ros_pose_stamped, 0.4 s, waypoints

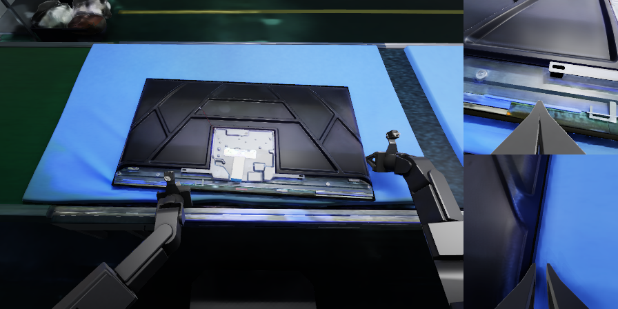R 541 -402 48, 56 21 -80, 11 -98 -18, 12. L 430 286 56, 81 7 -58, 9 -100 1, 0. Camera 141 98 806, 48 1 -88, 1 -100 0
right_pose: {position: {x: 0.5405, y: -0.4021, z: 0.0477}, orientation: {x: -0.950, y: -0.025, z: -0.295, w: 0.103}}
right_gripper: {position: 0.0117}
left_pose: {position: {x: 0.4297, y: 0.2859, z: 0.0555}, orientation: {x: -0.887, y: -0.044, z: -0.459, w: 0.017}}
left_gripper: {position: 0.0000}

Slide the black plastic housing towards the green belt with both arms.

right_pose: {position: {x: 0.5439, y: -0.3599, z: 0.0488}, orientation: {x: -0.944, y: -0.043, z: -0.302, w: 0.127}}
right_gripper: {position: 0.0151}
left_pose: {position: {x: 0.4329, y: 0.3013, z: 0.0565}, orientation: {x: -0.888, y: -0.044, z: -0.456, w: 0.023}}
